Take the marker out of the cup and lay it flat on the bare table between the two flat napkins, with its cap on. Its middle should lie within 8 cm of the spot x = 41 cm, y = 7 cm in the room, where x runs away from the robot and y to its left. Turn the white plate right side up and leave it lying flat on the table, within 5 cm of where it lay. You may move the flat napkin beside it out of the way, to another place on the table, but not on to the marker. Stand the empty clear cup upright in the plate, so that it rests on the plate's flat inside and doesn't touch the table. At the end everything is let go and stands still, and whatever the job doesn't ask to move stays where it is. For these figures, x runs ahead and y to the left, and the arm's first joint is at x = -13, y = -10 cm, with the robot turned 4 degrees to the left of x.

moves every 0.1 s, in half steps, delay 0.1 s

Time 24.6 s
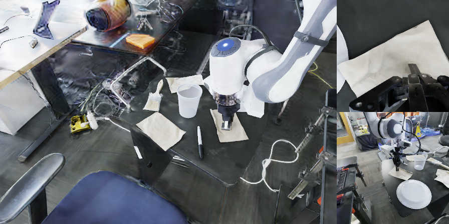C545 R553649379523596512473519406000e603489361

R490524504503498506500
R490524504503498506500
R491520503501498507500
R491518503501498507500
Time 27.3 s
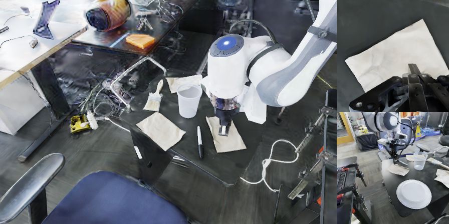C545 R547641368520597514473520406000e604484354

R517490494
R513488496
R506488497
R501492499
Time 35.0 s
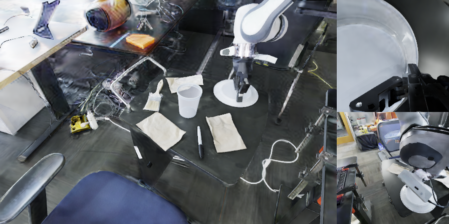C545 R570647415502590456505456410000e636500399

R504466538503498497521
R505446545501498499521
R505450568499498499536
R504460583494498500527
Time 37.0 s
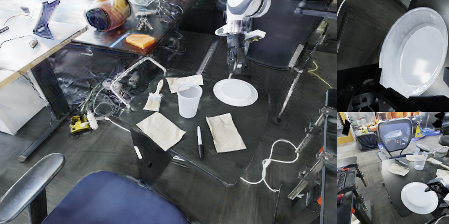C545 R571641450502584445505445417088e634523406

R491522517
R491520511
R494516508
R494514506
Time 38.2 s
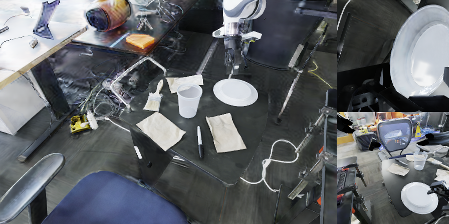C545 R570644453504584446505446416088e630529406

hold
R501508490
R502520482
R500534472
R500542469
R499544470
R499532482
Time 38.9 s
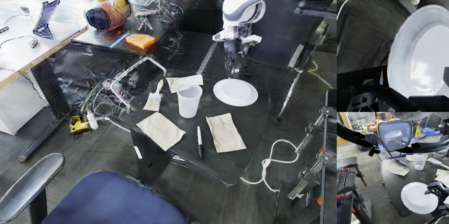C545 R570647449505583445505445417088e630530406

R499526484
R500522489
R499522490
R500524489
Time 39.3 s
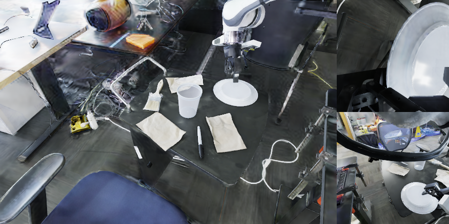C545 R570651447505583445505444417088e630530406

R500520492
R500520492
R500520492
R499518493
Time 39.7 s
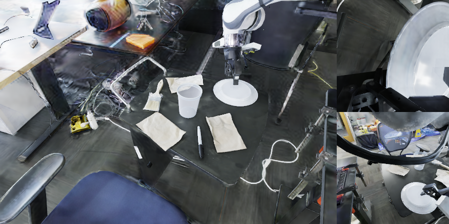C545 R570653446505583445505444417088e631531406

R499514496
R497510497
R499508499
R497508500504502501460
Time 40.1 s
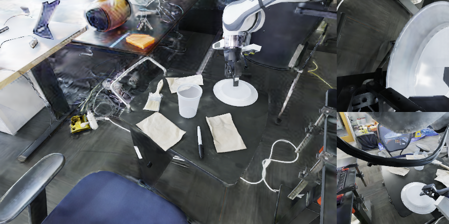C545 R570654445505583445505444417088e631531406

R500506497504502501460
R500502497503502500460
R501504499503500500460
R501514499504500499460
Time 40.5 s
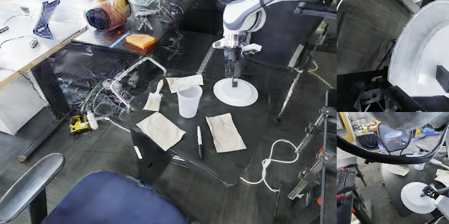C545 R570653445503583445505445417070e631529406

R501518496504500499460
R501518496504500499460
R501518496504500499460
R500518497
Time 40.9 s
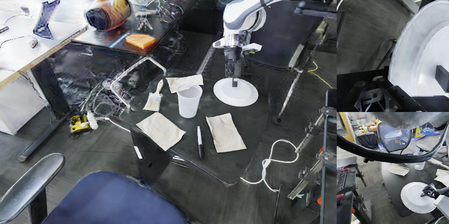C545 R570653445503584445505445417069e631529406

R501518499
R501518499
R501518499
R501518499
R501518499
R501508499
R500496497
R501480496
R501464496
R503450492501500499460
R502440487501500499460
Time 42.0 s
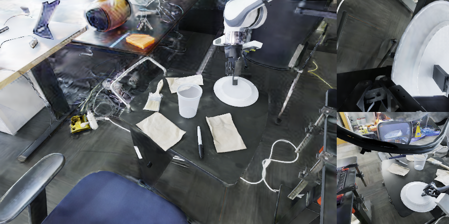C545 R570649446503584446506446416061e632526406

R503430480501502499460
R504422473500502497460
R506412463500502497460
R506404455500502497460
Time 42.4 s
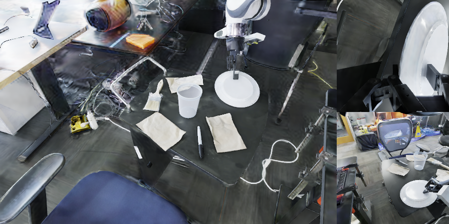C545 R570640445503584446506446416044e633517405

R507390442503502497460
R509380435507502496465
R512372427518502493470
R513366425531504492475
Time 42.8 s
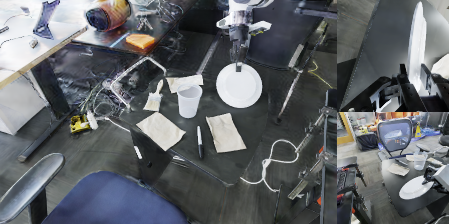C545 R569625438503584446506446416023e636503400

R515388429544506490480
R517412435552508490485
R522446442558508490491
R524472448559506489495
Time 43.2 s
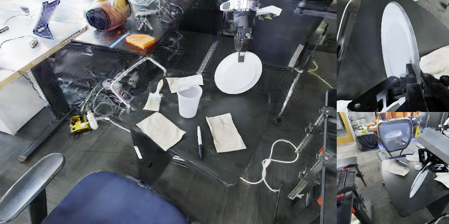C545 R567610430503593463502463407006e638483388

R523490452558506488495
R519498456559506489495
R514502460559506492495
R512506463558506493495
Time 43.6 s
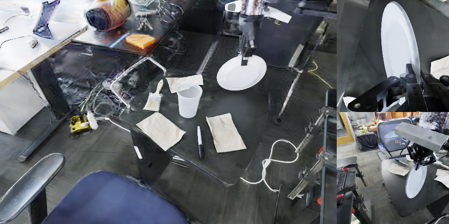C545 R568611424506599490498490401006e638472374

R507508465559506495495
R502512467558508496495
R497518469558508499495
R495522472557506500495
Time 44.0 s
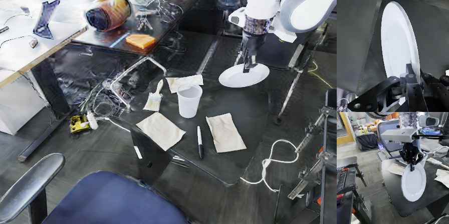C545 R570615419510598518495519402006e633468366

R492532474557506503495
R487540479557506503495
R485552484555506505495
R485562490557506503495
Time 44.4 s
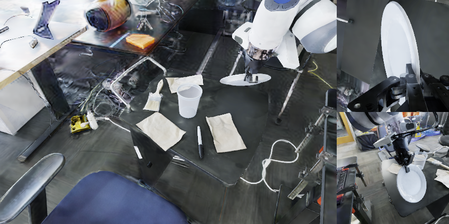C545 R571621414511589544492545411006e626470361

R482570498555506502495
R475578505554504503495
R467576510538502505495
R465574510525500506495
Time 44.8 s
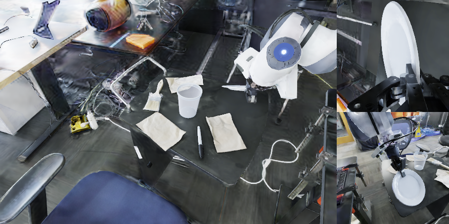C545 R573631410514576563490565424006e615476359

R466568511516498504495
R469568505507498504495
R472562503
R475566500
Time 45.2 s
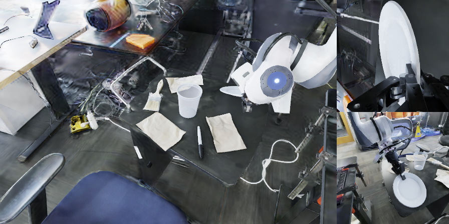C545 R571638410514571569489571430007e607483358

R477566500
R479568496
R479564496
R480566494
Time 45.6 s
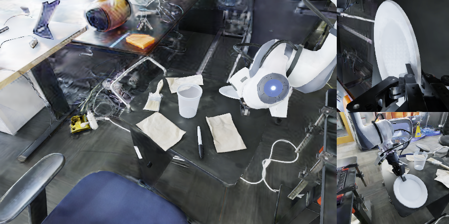C545 R570641410514569571489572431009e604486359

R480566494496496504491
R482568493496496504491
R482568493494496503491
R483570491494498503490
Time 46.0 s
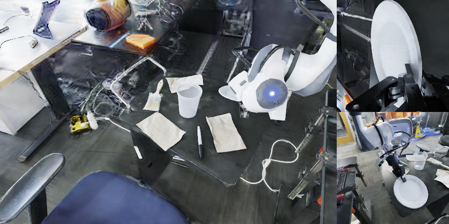C545 R570643409513569571489573432011e603488359

R483568491494498503490
R483566491493498504490
R483564491493498504490
R484562493493498504490
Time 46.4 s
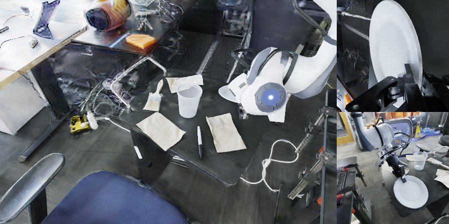C545 R570644409513568572489573433012e602489359

R484560493491498503490
R484560493491498503490
R484560493491498503490
R484560493491498503490
R484560493491498503490
R484548493491498503514
R486538494491498503512
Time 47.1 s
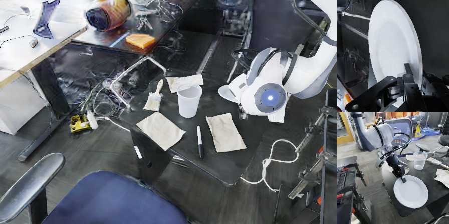C545 R570645409513568572489573433012e601490359

R486532494491498503514
R486526497493498504512
R480510497
R475500491
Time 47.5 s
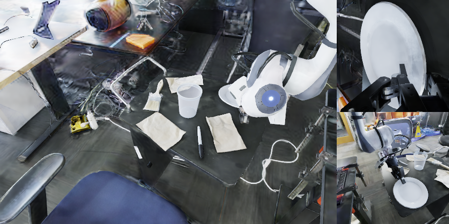C545 R571648408514570570490571431026e601491359

R473492479
R471486467
R471474456
R473462453
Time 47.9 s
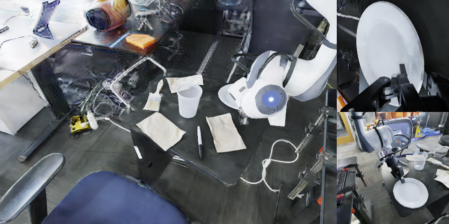C545 R570648405513571569489570429026e601490359

R478444463
R483428477
R465410484496498501500
R445396484487496501500
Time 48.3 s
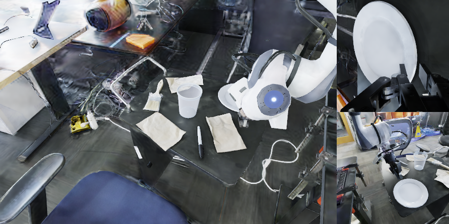C545 R567644399513573568488569429026e603487356

R414394481473496504505
R394398481462496507505
R393412485460496508505
R393428491463496508500
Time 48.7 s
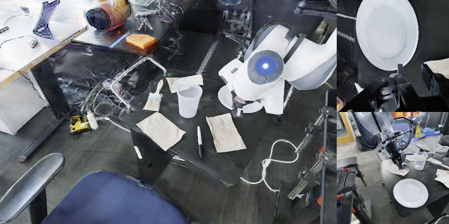C545 R557631396512581557486558420031e610478354

R405446492467494507500
R404458488469494505500
R401464488469494505500
R401466488470494507500
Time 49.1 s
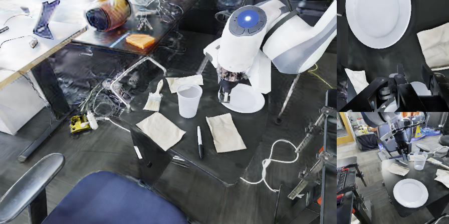C545 R544622394509590542484543411032e615475357

R395470491470496507500
R397478492470496507500
R404486494472496505500
R421492497477496503500
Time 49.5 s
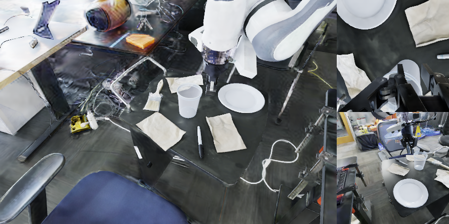C545 R531616393505596528483528405032e616476360

R435502497483498500500
R442506495484498498500
R448508495486498497500
R453508495487498498500
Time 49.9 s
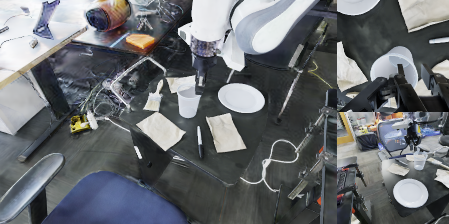C545 R523615392502598519483519403032e614479364

R459506498490498499500
R463506497490498499500
R466504497492498497500
R466502497492496497500
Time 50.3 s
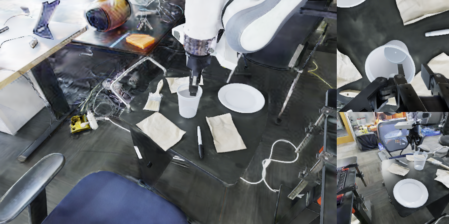C545 R519616392501599514483514402032e613482366

R469502497492496497500
R475500497494498497500
R482500498494498497500
R486500497
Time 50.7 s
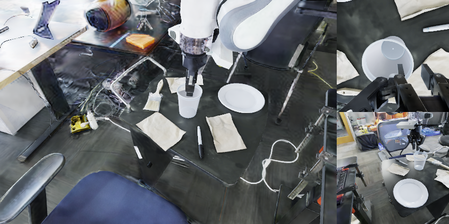C545 R517617392501599512483512402032e612484367

R489498497
R489498497
R489498497
R492500500
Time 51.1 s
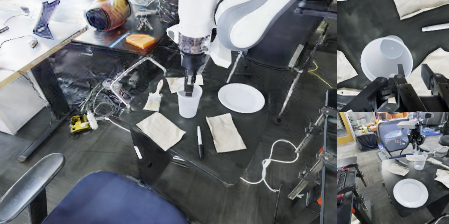C545 R516617392502599510484511402032e611484368

R496500501
R499502501
hold
hold
